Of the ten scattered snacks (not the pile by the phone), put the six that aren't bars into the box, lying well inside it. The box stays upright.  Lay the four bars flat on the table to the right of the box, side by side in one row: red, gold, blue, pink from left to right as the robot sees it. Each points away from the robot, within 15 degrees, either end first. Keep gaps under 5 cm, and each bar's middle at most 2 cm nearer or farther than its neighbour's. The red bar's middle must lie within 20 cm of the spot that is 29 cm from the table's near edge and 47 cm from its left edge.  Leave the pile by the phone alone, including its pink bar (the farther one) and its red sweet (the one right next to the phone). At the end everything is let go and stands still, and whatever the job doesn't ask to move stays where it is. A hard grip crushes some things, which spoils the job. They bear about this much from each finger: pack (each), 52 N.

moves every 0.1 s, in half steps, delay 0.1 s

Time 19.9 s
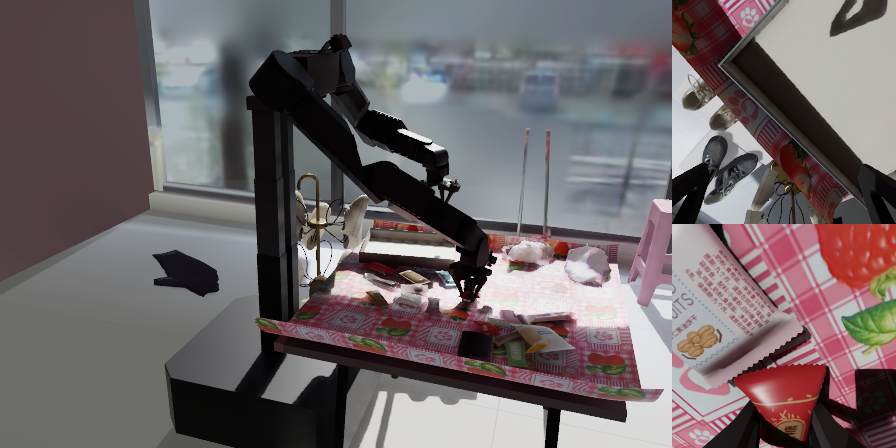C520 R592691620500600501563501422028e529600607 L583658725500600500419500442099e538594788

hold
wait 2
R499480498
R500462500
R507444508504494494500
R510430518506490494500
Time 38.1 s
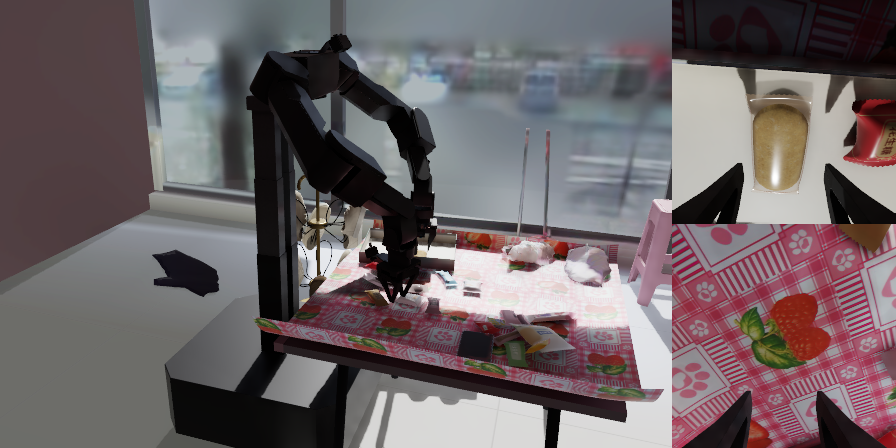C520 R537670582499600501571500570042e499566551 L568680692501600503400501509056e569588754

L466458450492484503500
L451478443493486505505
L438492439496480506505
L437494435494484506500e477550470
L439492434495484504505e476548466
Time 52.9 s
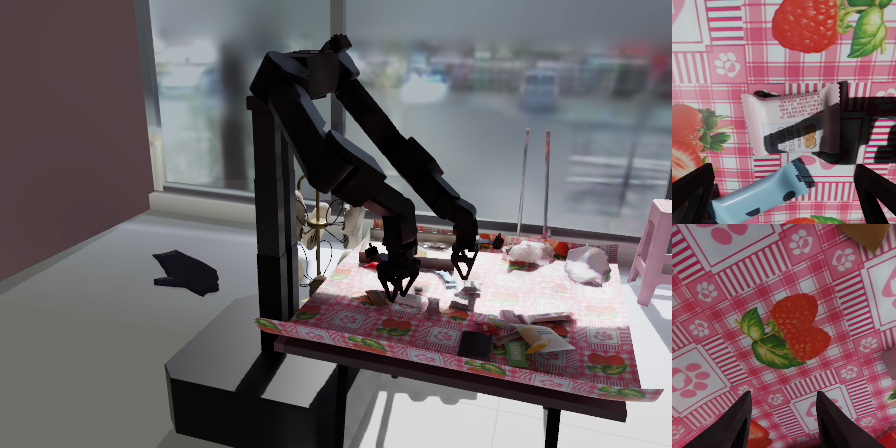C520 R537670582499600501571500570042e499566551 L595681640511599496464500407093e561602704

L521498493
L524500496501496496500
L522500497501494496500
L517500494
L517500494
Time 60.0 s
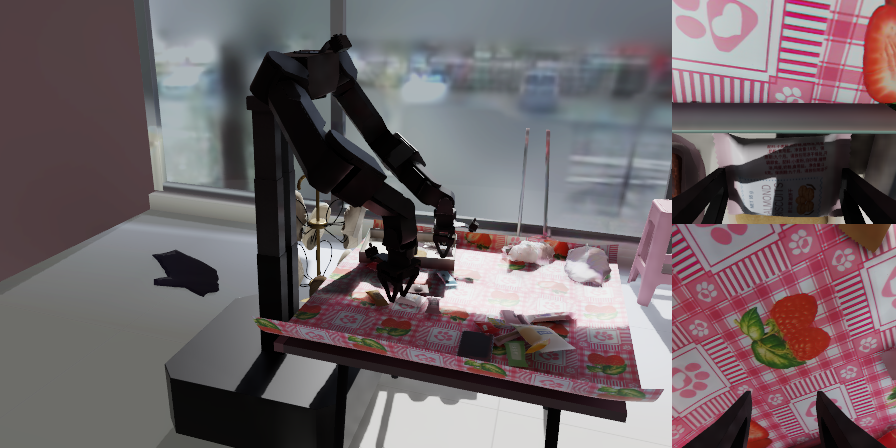C520 R537670582499600501571500570042e499566551 L587686690502600500479501402069e554608750

L482524498
L481526500
L481520500501500504515
L481516500501498504515
L482512498501500504510
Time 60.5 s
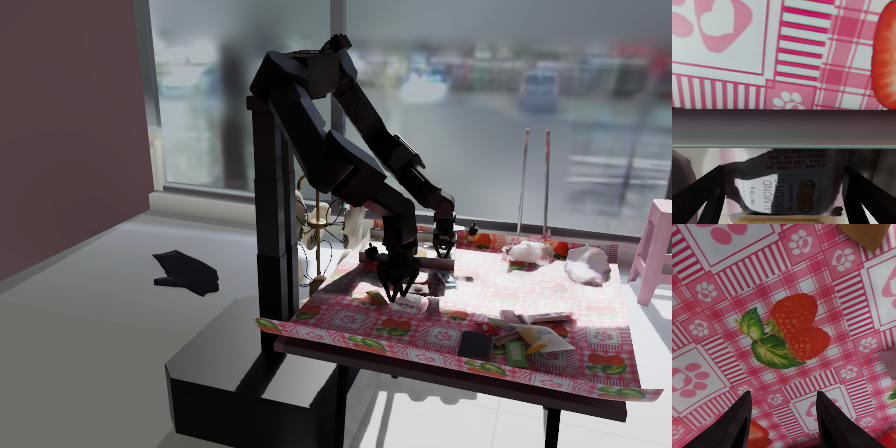C520 R537670582499600501571500570042e499566551 L587688690502600500479501402081e553609749

L482512498
L483510500
L483510500
L485510499
L489506500
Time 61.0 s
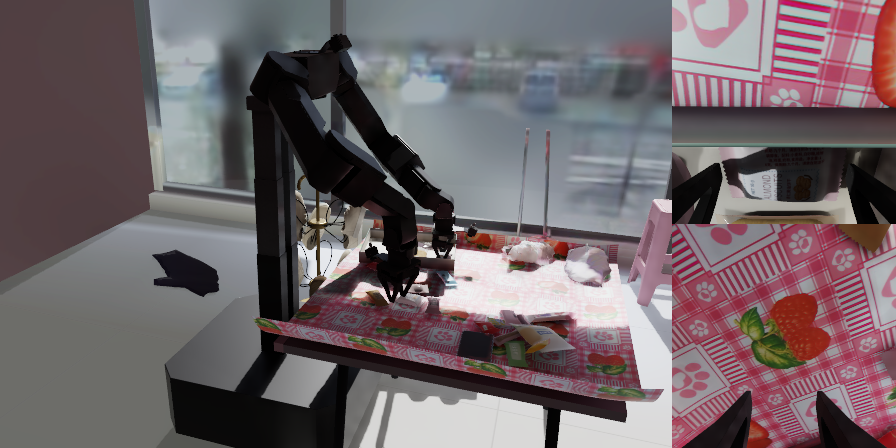C520 R537670582499600501571500570042e499566551 L585689689501600501479501402082e553609748

L496502499
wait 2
L498482501
L498464501
L500440487497514499500
L504426486497526497500
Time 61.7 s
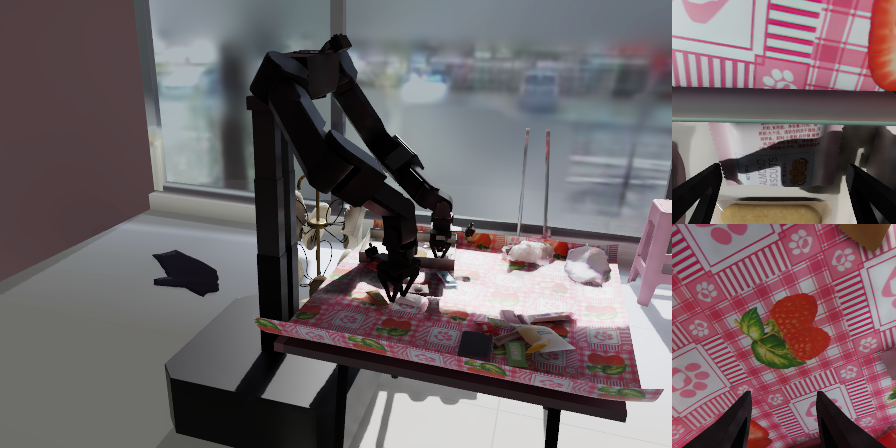C520 R537670582499600501571500570042e499566551 L581686688497600501478500403082e554608748

L507430470497532492507
L504436450497536491507
L486458435496540495508
L480472431496540495505
L478478423497540497507
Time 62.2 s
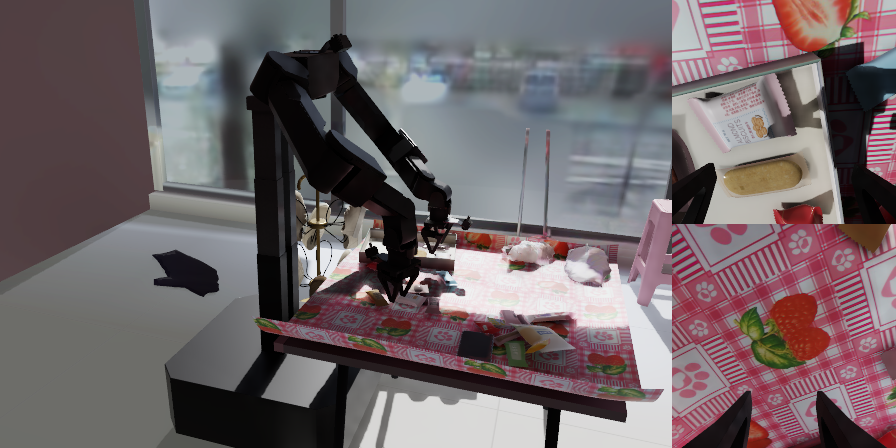C520 R537670582499600501571500570042e499566551 L578677680499600502451501413092e559604747

L478480423497540497505
L483482427496538495505
L483486432499536496500
L485488438501536496500e528476441
L486488435501536496500e530474439
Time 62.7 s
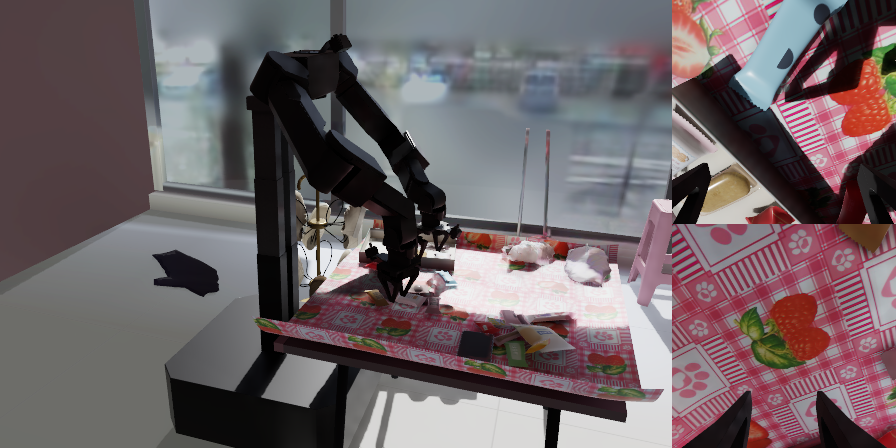C520 R537670582499600501571500570042e499566551 L568676661498600500422499437098e563603733

L489488438501538496500
L488490436501536496500
L487492439501534496500
L488492436500536494500
L492496439500534494500
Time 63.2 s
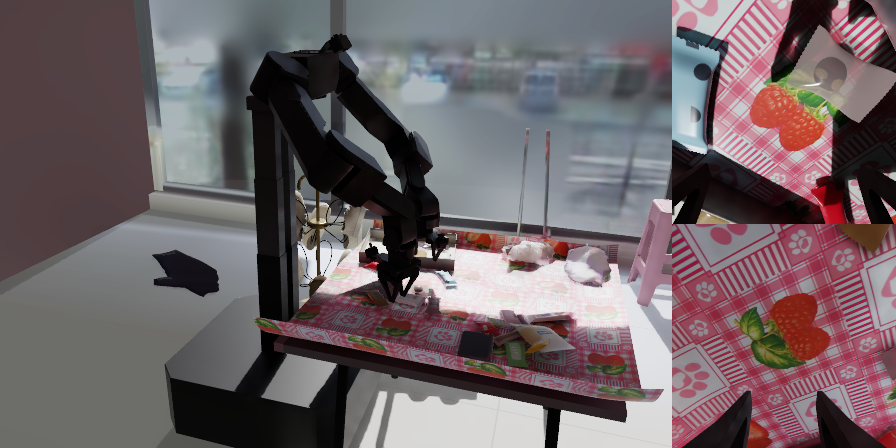C520 R537670582499600501571500570042e499566551 L561676647498600500407498463098e565600720

L494500447501530496500
L505500465501520496500e511474452
L510506475500518494500e512476460
L515508482502520493500
L511510482502516495500
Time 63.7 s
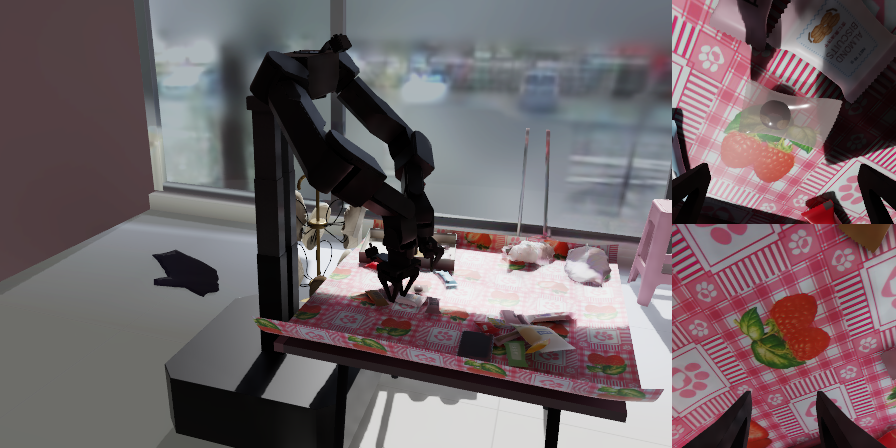C520 R537670582499600501571500570042e499566551 L556679638497600500401498483098e565598709

L511506482501514496500
L516500486500510494500
L521502493502510493500
L520504495501512496500
L519504493500514494500
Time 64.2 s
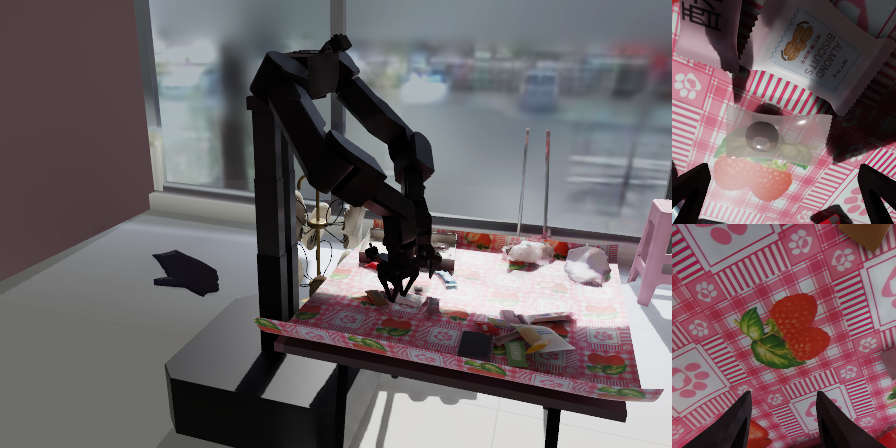C520 R537670582499600501571500570042e499566551 L554683635497600500400497495098e564598704

L521504495500514494500
L521502495501512496500
L522496497501506496500
L522492497500502494500
L520490495
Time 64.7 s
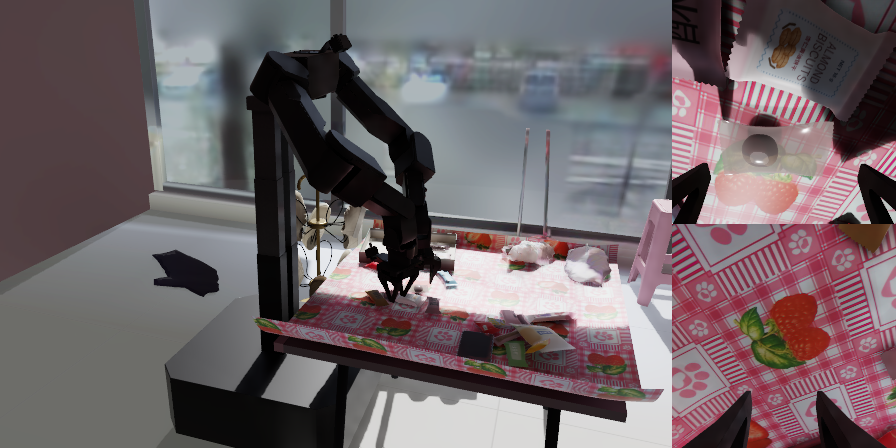C520 R537670582499600501571500570042e499566551 L555685635497600500400497501098e564597703

L518490496
L518488496
L518488496
L513490495
L506496498
hold
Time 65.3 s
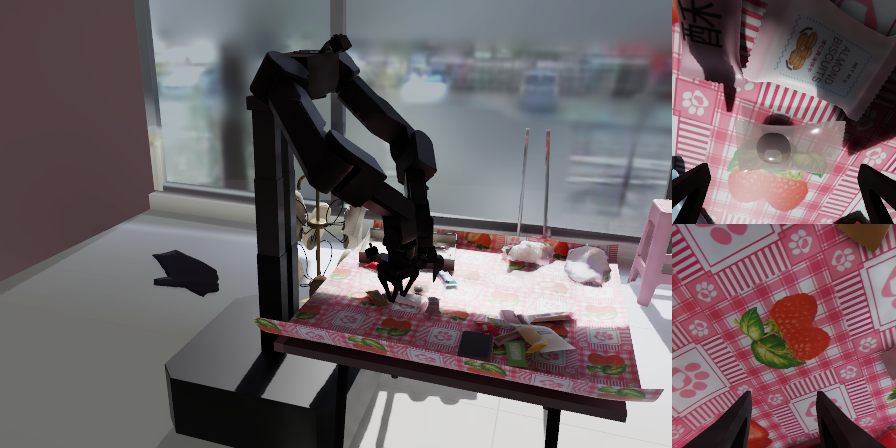C520 R537670582499600501571500570042e499566551 L557683635500600500400500502098e565596702

hold
L499510498
L499520496
L500522500
L498524505
L494524508
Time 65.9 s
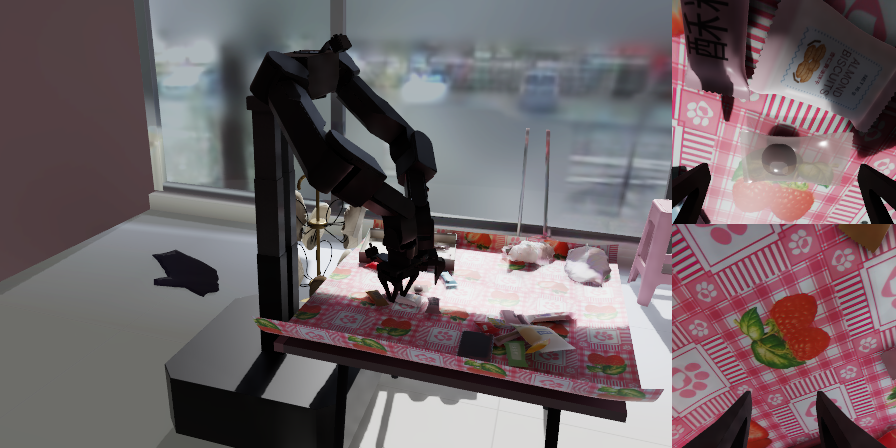C520 R537670582499600501571500570042e499566551 L559685633501600499400501503098e564596700

L491526510
L486528509
L482528508
L484526510
L484522508
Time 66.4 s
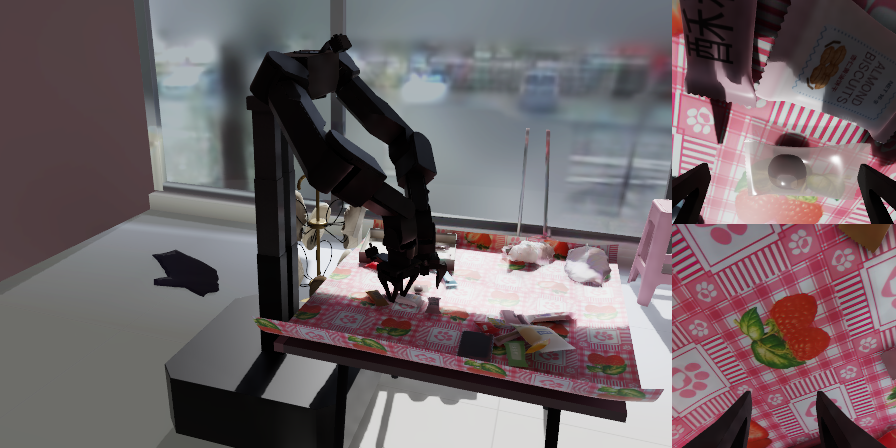C520 R537670582499600501571500570042e499566551 L559688633502600499400502503098e563597699

L484520510503498503495
L484520510503500503495
L482518508501500504492
L484514510501498504492
L484514510501498504492
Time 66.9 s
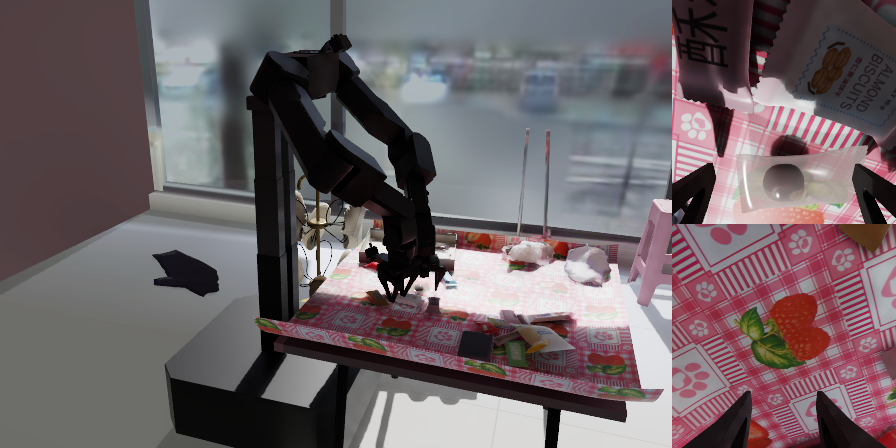C520 R537670582499600501571500570042e499566551 L559690633502600499400502503087e562597698

L484512510501500504492
L484512510501500504492
L488510508501498504492
L496506506503498501492
L501502504500498500492
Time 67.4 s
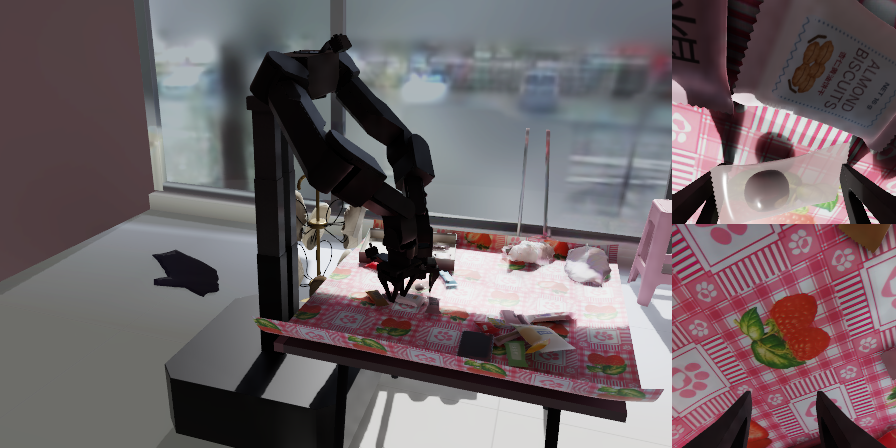C520 R537670582499600501571500570042e499566551 L557691634500600500400500503071e562598698

L501500502500500500492
L498500501501500502492
L497498499500500500492
L503500501500500500492
L500500500500500500492
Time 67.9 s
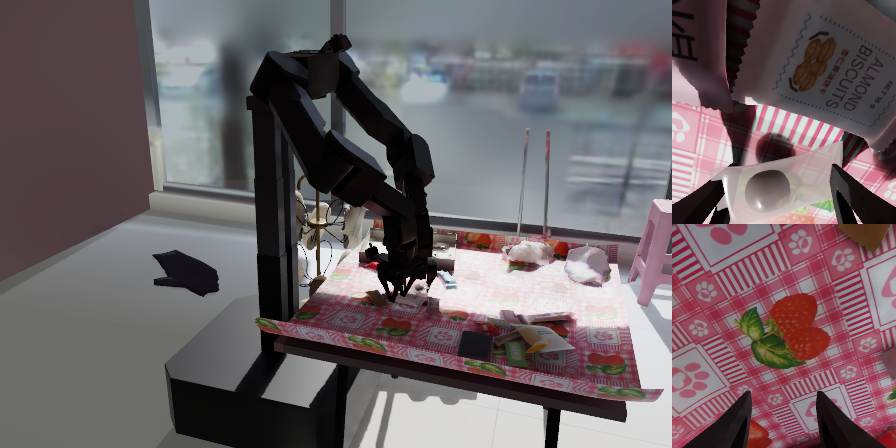C520 R537670582499600501571500570042e499566551 L557691634500600500400500502059e562598698

L500500500500500500492
L501500502500500500492
L499500503500500500492
L498500501500500500495
L496500499500500500506
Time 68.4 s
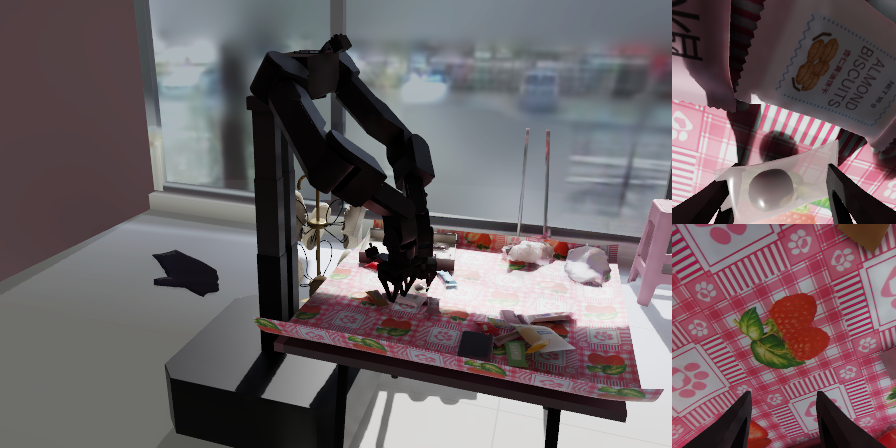C520 R537670582499600501571500570042e499566551 L558691634500600500400500502056e562598699

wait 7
L496502501
hold
L496502501
hold
L496502499
L496502499
L496502501500502500534
L499502503500500500534
L499502503500500500522
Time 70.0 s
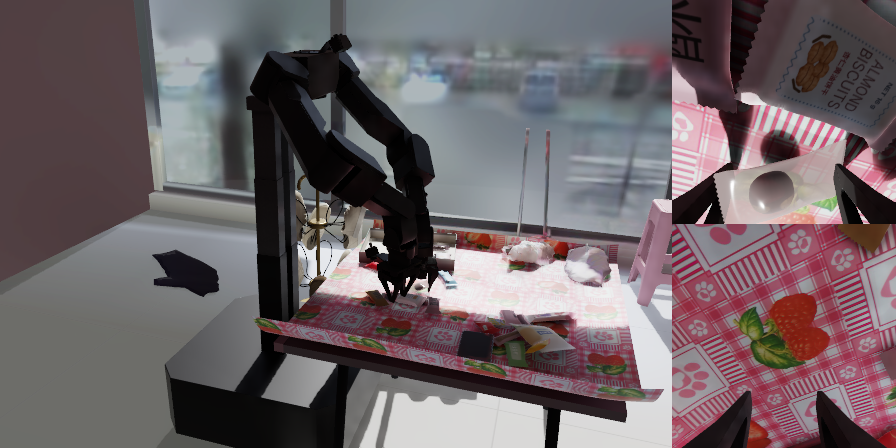C520 R537670582499600501571500570042e499566551 L557691634500600500400500502084e562598699

L498502501500502500505
L500500500
hold
hold
L503480501
L503462501
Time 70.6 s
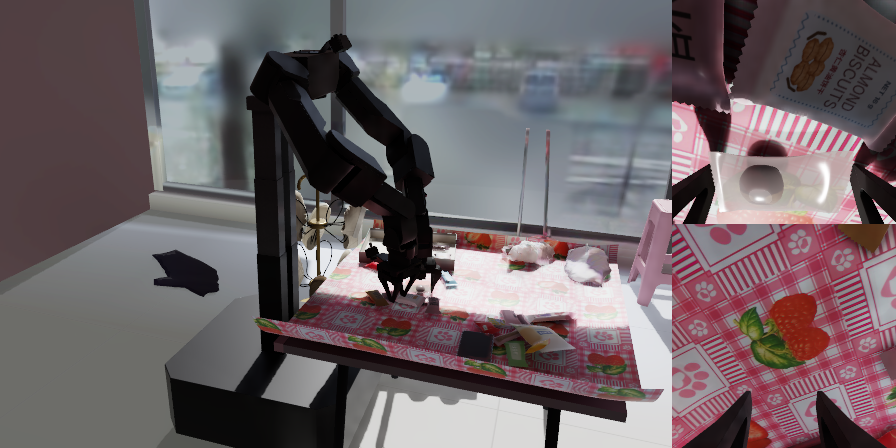C520 R537670582499600501571500570042e499566551 L557691634500600500400500502088e562598699

L501448496498506501500
L509442490496512499500
L516450486495522498495
L515466488496532499495
L513478495497536499492
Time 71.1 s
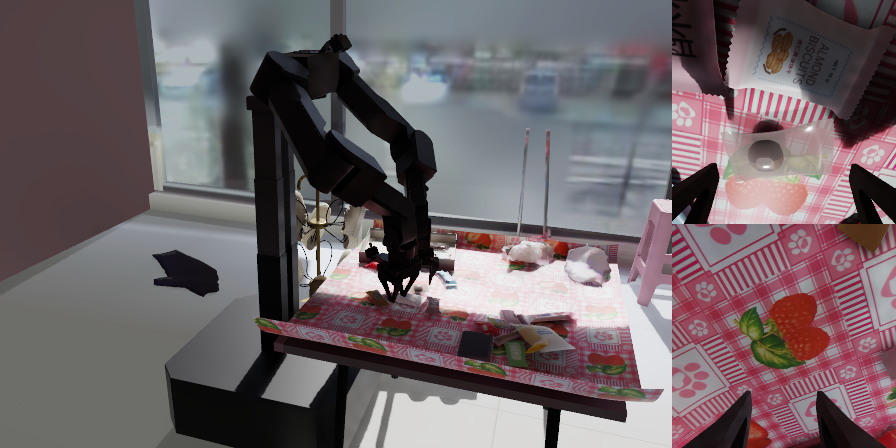C520 R537670582499600501571500570042e499566551 L555684634498600501402498518083e565595700

L518480496499536496492
L521478493498536494492
L523480494498536494492e512474487
L521480493499536496492e510476486
L514480487497534499492
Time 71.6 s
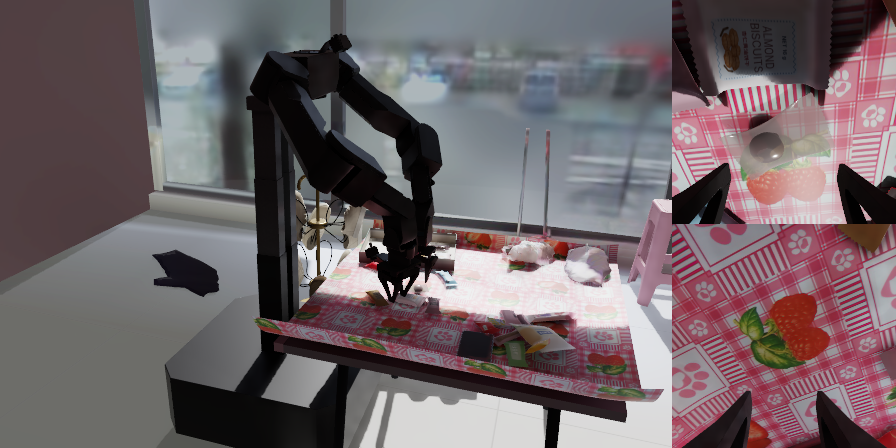C520 R537670582499600501571500570042e499566551 L555683637497600501413497550067e568589698

L521476482498536494494
L522476484498538494500
L519482487499538496500
L522488490499536496500
L521490488498536494500
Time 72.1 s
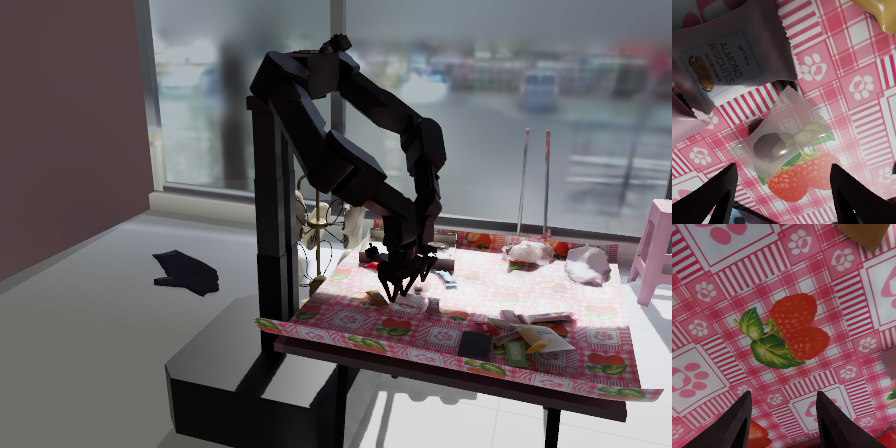C520 R537670582499600501571500570042e499566551 L556681636497600500435498576061e569584693

L519492489498536494500e498480475
L515492488499536496500e496482476
L510492486497534499500
L512492485499538496500
L514490487499538496500
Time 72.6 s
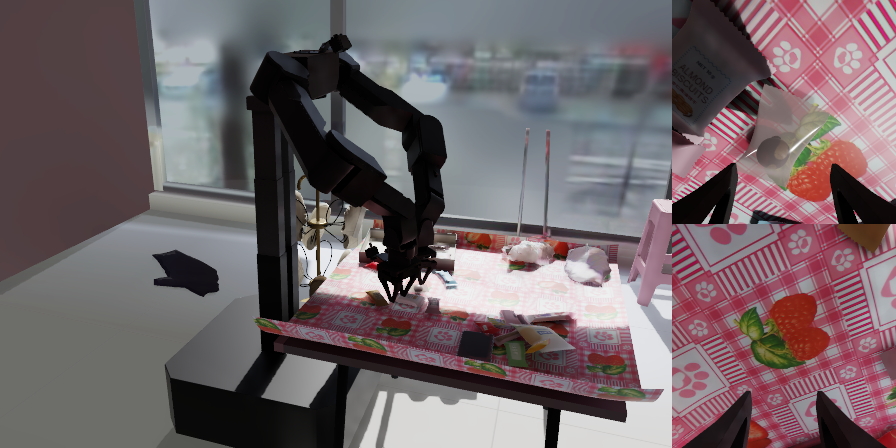C520 R537670582499600501571500570042e499566551 L557683636498600500465499594061e568581688

L516492486498536494500e495488480
L514492491501536496500e496494489
L497494486497528503500
L492496484496526501500
L494494487500518500500
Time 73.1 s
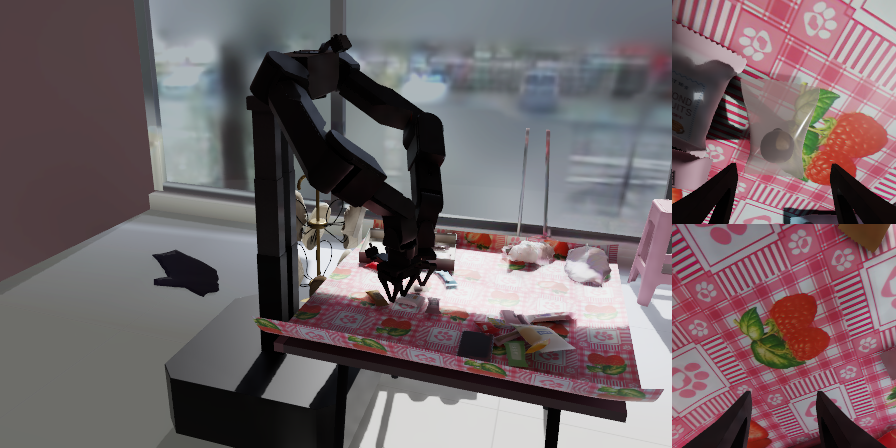C520 R537670582499600501571500570042e499566551 L559685636499600501494499600061e567579684

L500488487499508498500e499498498
L507484485e503498503
L497486484495498504500
L495492491
L497492491
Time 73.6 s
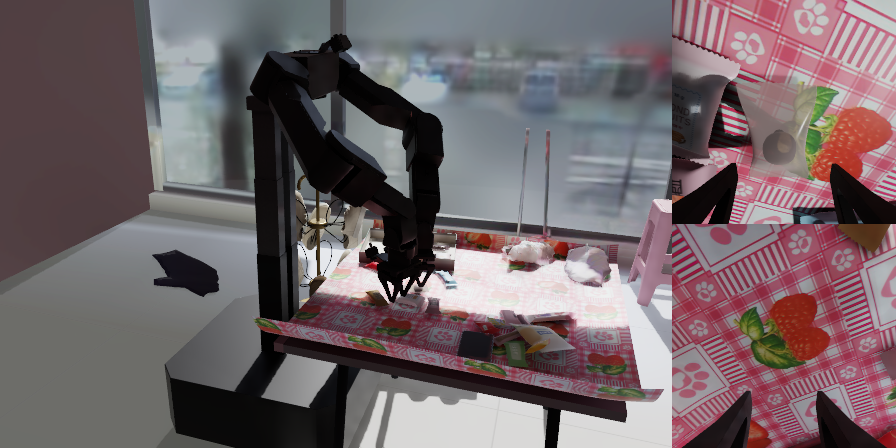C520 R537670582499600501571500570042e499566551 L559684635501600501498499600061e566579682

L497492492
L497492492
L496496495
L499496498
hold
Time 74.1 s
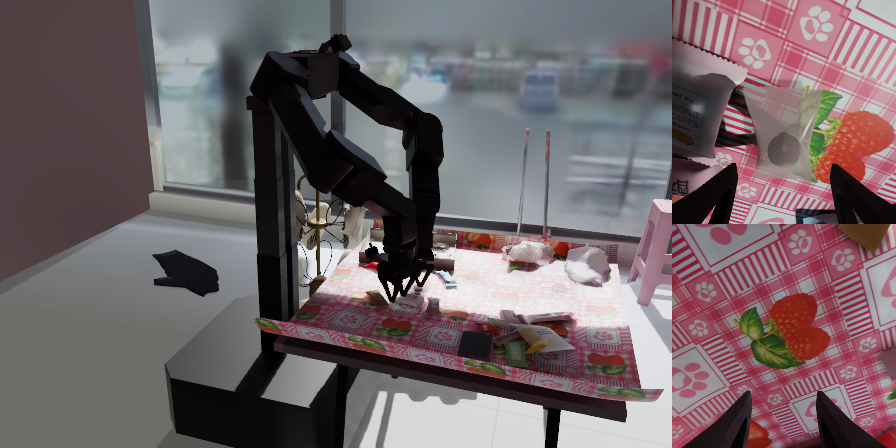C520 R537670582499600501571500570042e499566551 L558684635500600500498500600061e566579682

hold
L504498499
L504498499
L504498499
L504498499
L504498501
L504498499
L504498501
L500510500499502498500
L498520501499504498500
L496522506
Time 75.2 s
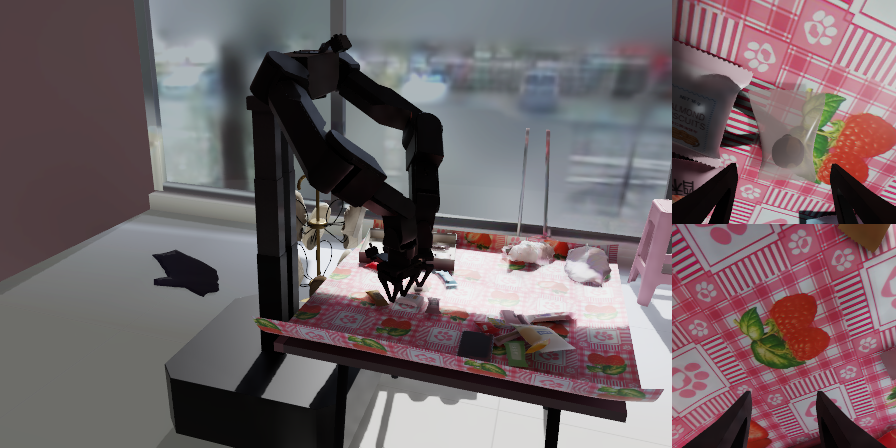C520 R537670582499600501571500570042e499566551 L559684633500600498499502600061e566580682

L495526510e486532507
L487530506e484538508
L470532504501496508500
L482528508
L491524505
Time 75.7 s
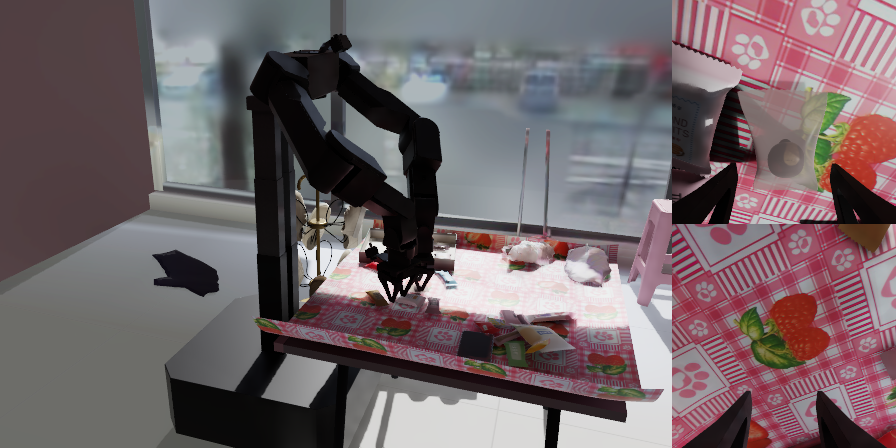C520 R537670582499600501571500570042e499566551 L560687634501600499500501600061e564584683

L487524505
L481524507e484528503
L482522508503502501495e486530507
L472520505501496508495
L484516508501498504492
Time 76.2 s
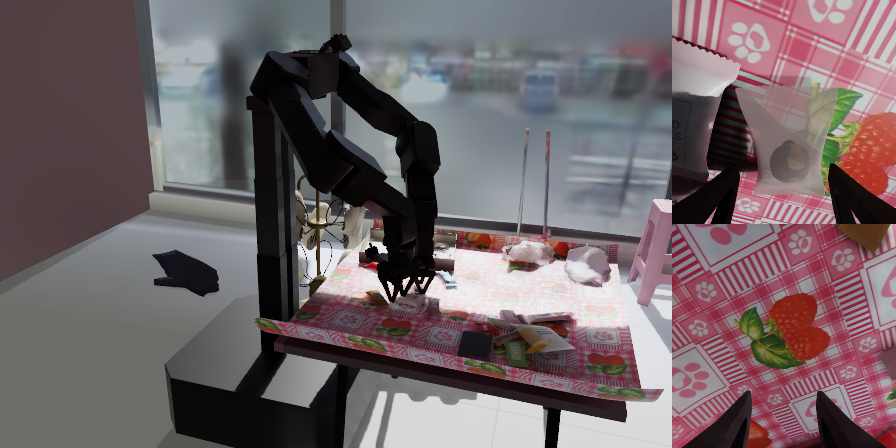C520 R537670582499600501571500570042e499566551 L560689634501600499501501600056e563586683

L490514508503498501492
L486514509503498503492
L486514507503498503492
L485512505501500502492
L484508503501500502492
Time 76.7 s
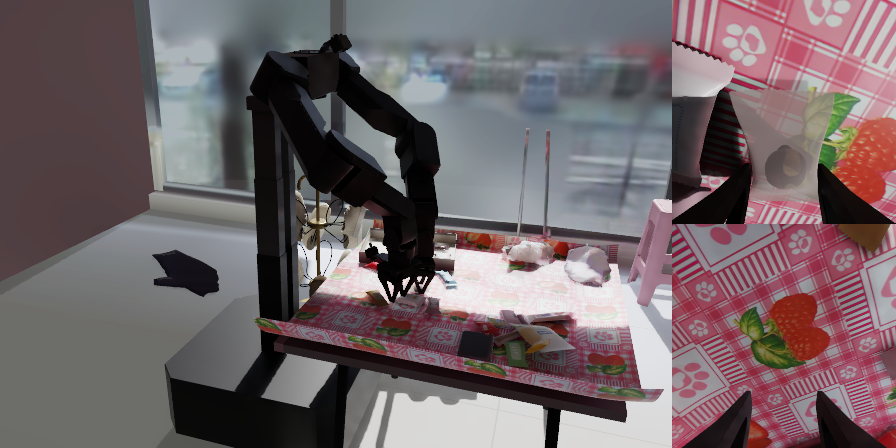C520 R537670582499600501571500570042e499566551 L559691635501600500500500600039e563586683

L488504502501500502492
L491502499501500502492
L491502499501502502492
L495502498500502500495
L496502501500500500506
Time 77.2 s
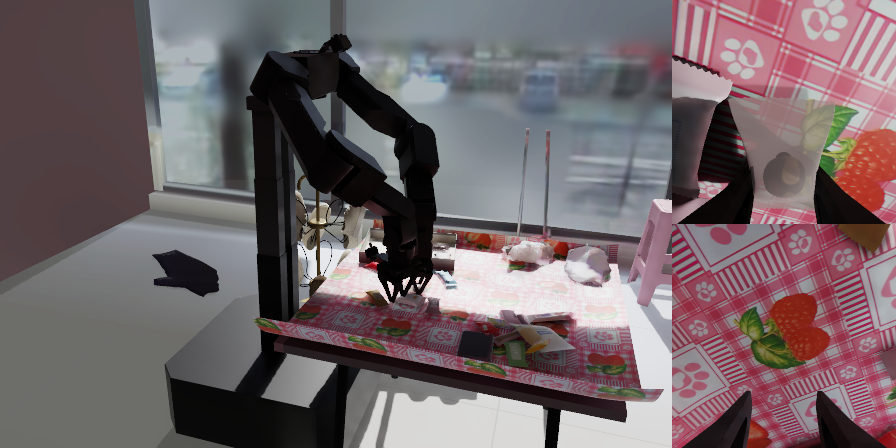C520 R537670582499600501571500570042e499566551 L558691634500600500500500600037e562587683

hold
hold
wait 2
L501482502
L501462502
L500438500498494501500
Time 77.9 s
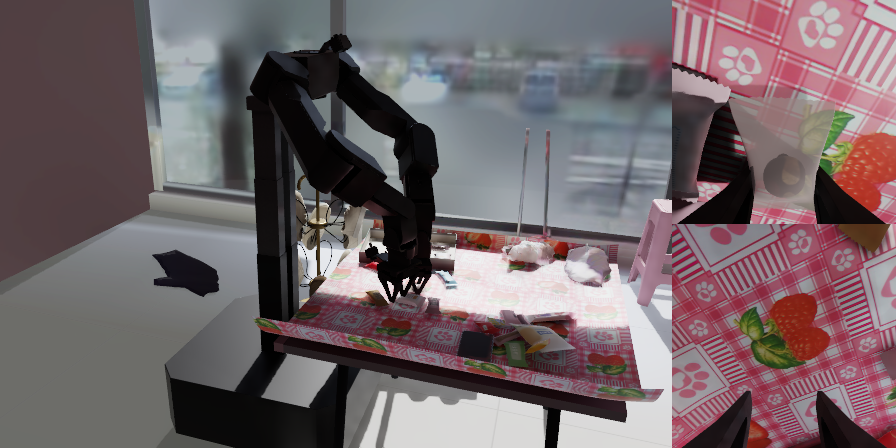C520 R537670582499600501571500570042e499566551 L555690635499600502500498600037e564587686

L517422505497486499500
L528422520495478498500
L527432535492470496500
L515456554494468500500e521534615
L500480566495468504500
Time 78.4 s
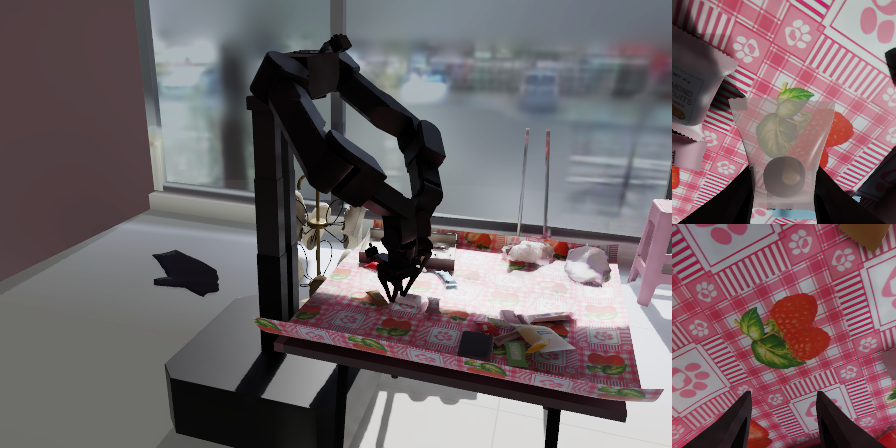C520 R537670582499600501571500570042e499566551 L558676645501600502476499597037e569590705

L488492568497468503500
L500490566496470499500
L505488564496470499500
L505488568498468501500
L503490569498468501500
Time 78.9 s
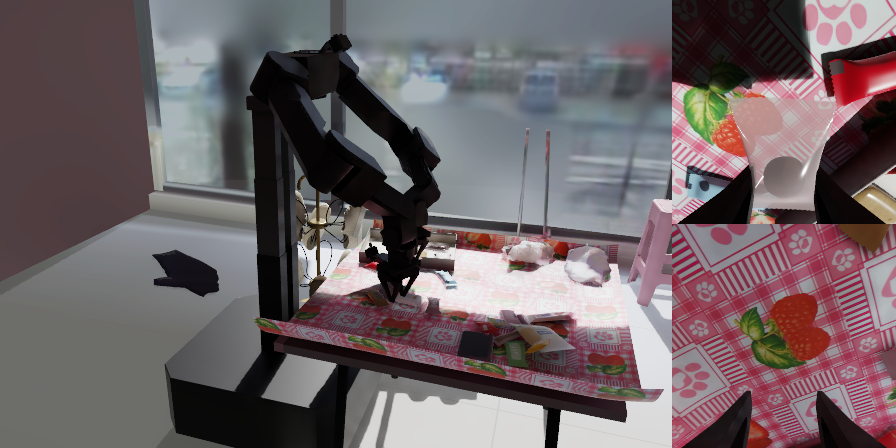C520 R537670582499600501571500570042e499566551 L556676660500600502451498587037e567598727

L501490570496470499500
L503490571497470499500
L502488571497468499500
L504488566497470499500
L501488570497470499500
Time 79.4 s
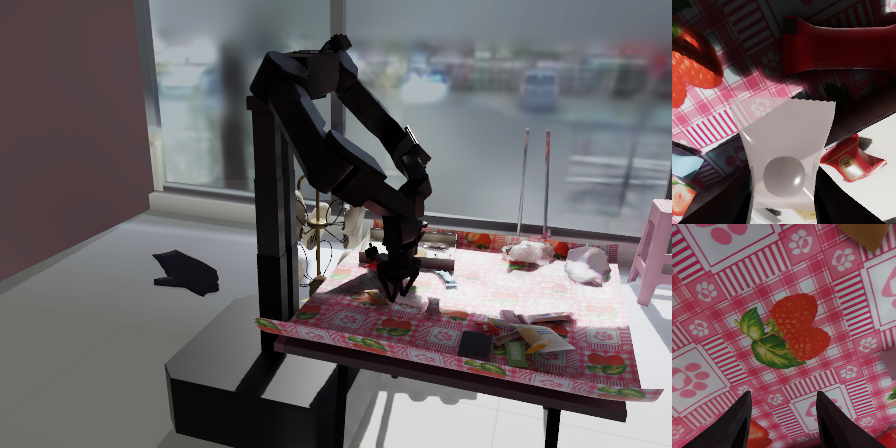C520 R537670582499600501571500570042e499566551 L554676678499600501428498570037e562600748

L505488568497468497500
L502488571497468499500
L503488571499470498500
L505488570499470498500
L503490571499468498500
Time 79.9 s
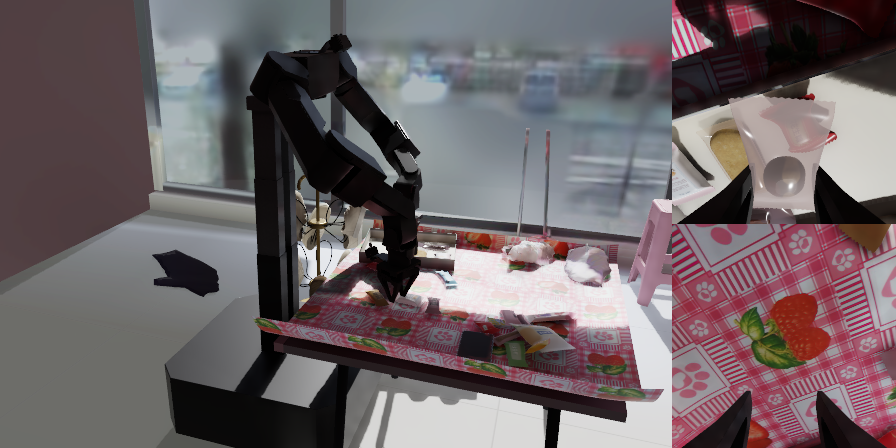C520 R537670582499600501571500570042e499566551 L554676695500600501411499546037e554599766

L503490571499468498500
L503500569498470501500
L505506564497470499500
L506502542501480497500
L505512528501484497500
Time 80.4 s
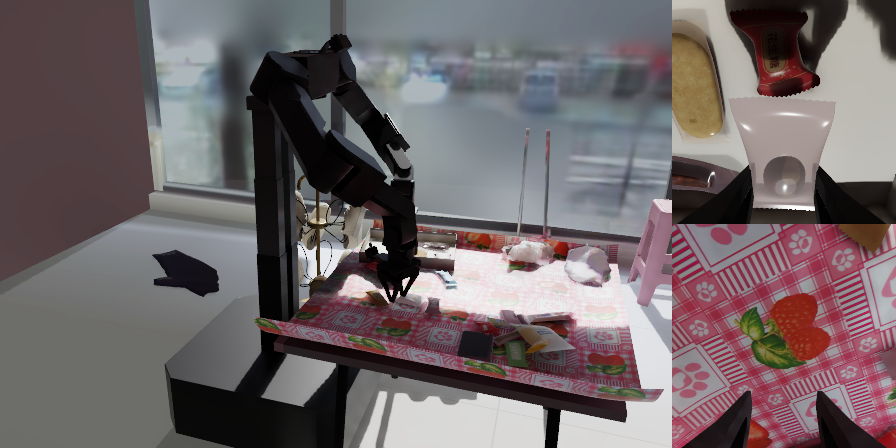C520 R537670582499600501571500570042e499566551 L553679711499600502402499522037e546596779

L512520515497480497500
L508526523499480498500
L512518523504488499500
L515516514
L521516505e494508496
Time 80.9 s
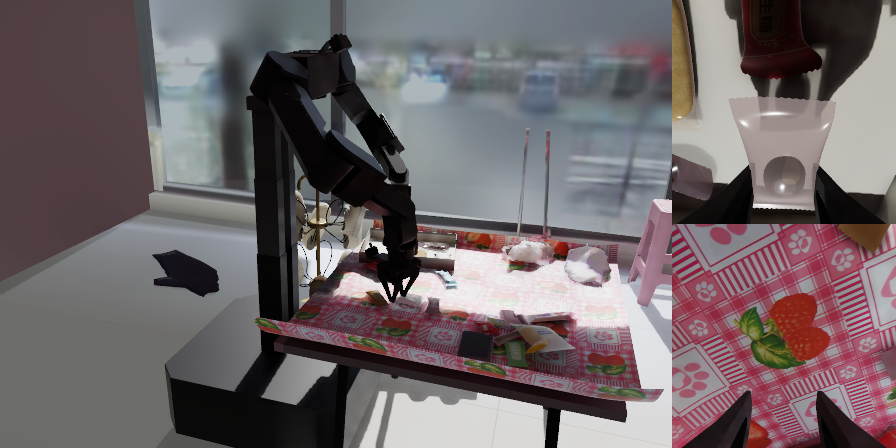C520 R537670582499600501571500570042e499566552 L552684714498600500401498511037e543597781

L519518506e492510496
L509516497
L509512495
L512512498
L512514498
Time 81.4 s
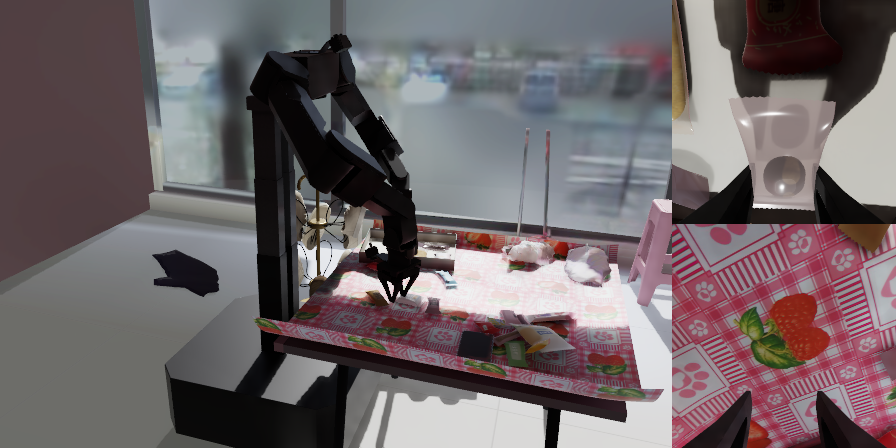C520 R537670582499600501571500570042e499566552 L553688715500600500400499510037e542599780

L508514497
L506508498499498498516
L506502500499498498516
L506500500502500499511
L510498499
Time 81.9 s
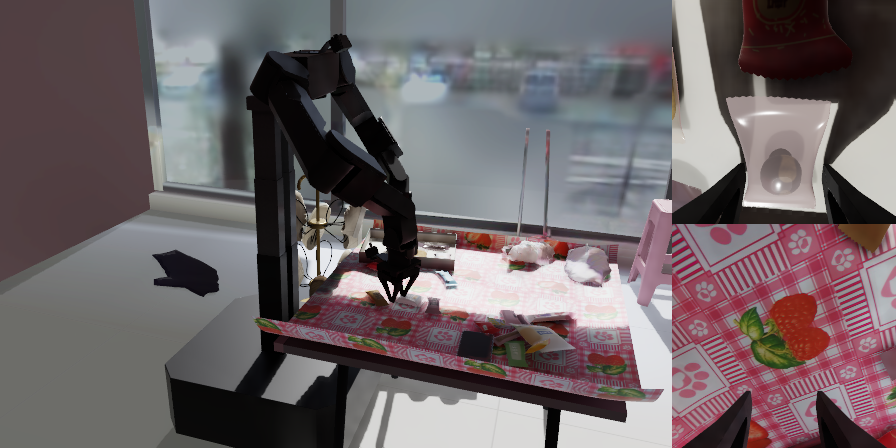C520 R537670582499600501571500570042e499566552 L553690715499600500400499510052e541599780

L511498496
L511498496
L511496496
L509496497
L509496495
L509496497
L508496497
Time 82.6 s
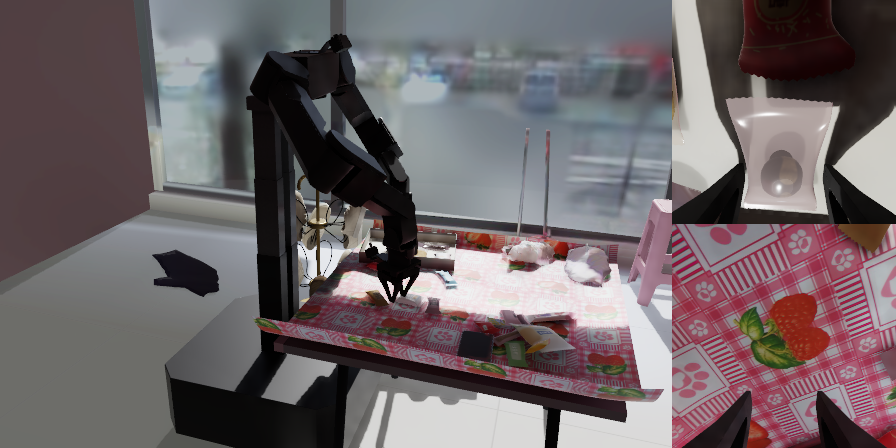C520 R537670582499600501571500570042e499566552 L553690715499600500400499509052e541600779

L504498501
hold
hold
R505502515500492500513 L502482499
R511504532500486500513 L502466499
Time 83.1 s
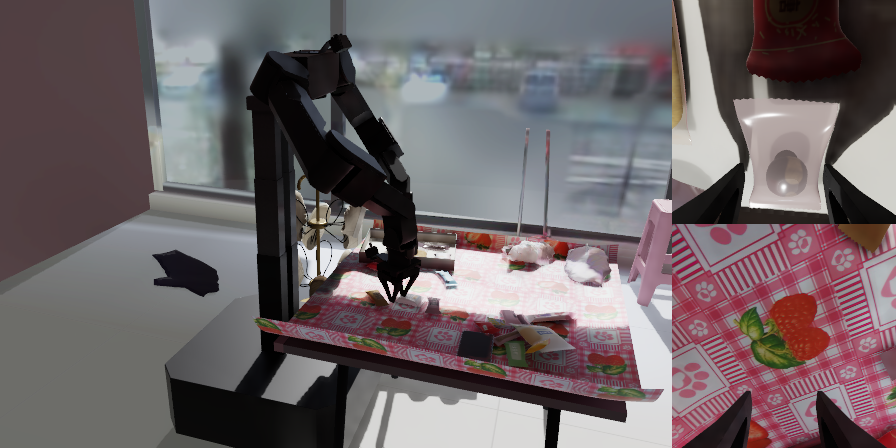C520 R537671582499600501570501571050e501567553 L553689715499600502400499509052e542598780

R517504549498482501520 L501444496
R527504567499480498514 L506430500
R533502577501480497517 L510422503496500495500
R531504576501482497511 L506420500
R524504562501486497506 L502434495
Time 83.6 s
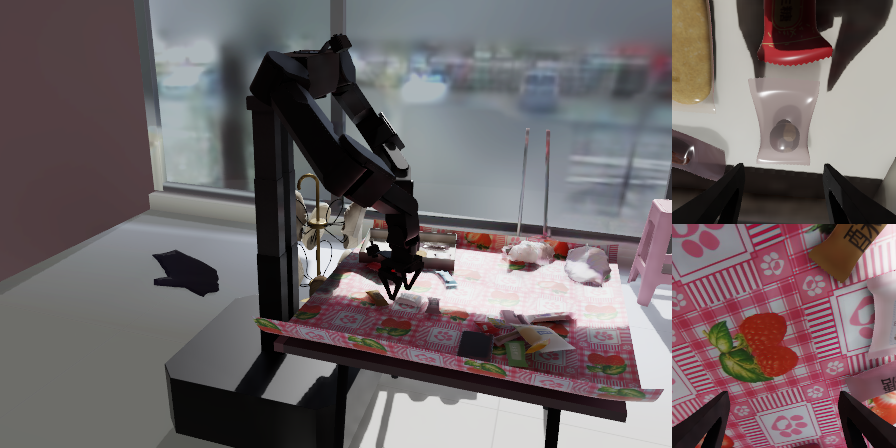C520 R542672595499600500561501579076e508570558 L553676715499600502400498509052e543594784

R520506559500488500500 L507434502
R520510563500486500500 L508426512
R522512569502486499500 L512430515
R517516555500486500500 L520444533
R511524543498488501500 L518458553
